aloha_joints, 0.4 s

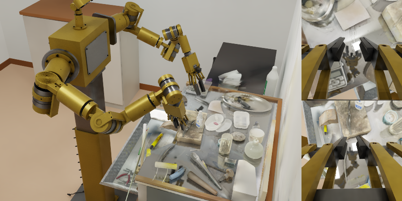R joints -16 61 56 -63 70 105 -44, 542 -179 135, 7 43 -90, 99 -16 0, 22. L joints 25 69 -41 -102 -45 107 -48, 542 257 66, 43 -18 -88, -38 -93 0, 34. Camera 867 -1473 1190, -28 78 -56, 94 34 0
[0.437, 1.199, -0.709, -1.780, -0.784, 1.873, -0.838, 0.38, -0.281, 1.057, 0.984, -1.094, 1.215, 1.837, -0.760, 0.24]

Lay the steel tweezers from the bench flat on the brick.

[0.509, 1.198, -0.665, -1.698, -0.715, 1.738, -0.789, 0.37, -0.281, 1.057, 0.984, -1.094, 1.215, 1.837, -0.760, 0.25]
